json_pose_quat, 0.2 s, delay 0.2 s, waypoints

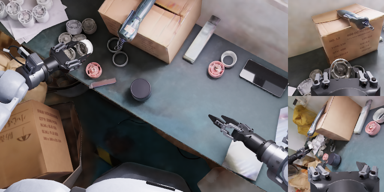R 354 -138 192, 44 77 -46, 25 -60 -76, 80. L 485 333 147, 71 -47 -52, -58 -81 -7, 53. Camera 110 34 1329, 22 5 -97, 24 -97 0
{"right": {"position": [0.354, -0.138, 0.192], "rotation": [0.449, -0.854, -0.010, -0.263], "gripper": 0.080}, "left": {"position": [0.485, 0.333, 0.147], "rotation": [0.124, 0.823, -0.283, 0.476], "gripper": 0.053}}

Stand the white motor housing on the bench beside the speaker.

{"right": {"position": [0.372, -0.093, 0.180], "rotation": [0.531, -0.823, 0.027, -0.201]}, "left": {"position": [0.466, 0.270, 0.150], "rotation": [0.190, 0.778, -0.289, 0.525], "gripper": 0.011}}
